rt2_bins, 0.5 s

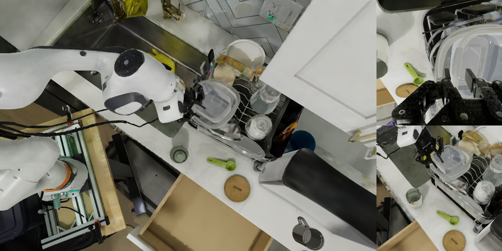R 586 1 420, 43 -21 -88, 79 55 26, 31. Camera 473 -203 1171, 8 22 -97, 94 -34 0

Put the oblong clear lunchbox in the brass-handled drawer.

0 128 128 128 128 128 128 164
